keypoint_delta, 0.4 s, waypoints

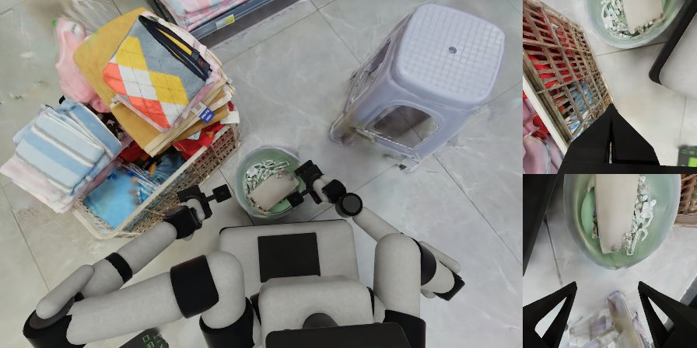R 162 1045 208, -17 96 22, -58 -28 77, 89. L -190 949 127, 2 96 26, 38 23 -90, 0. Camera 1249, 0 98 22, 100 0 0

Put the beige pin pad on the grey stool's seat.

R452502461499500510487494498 L500500500502501496498499504
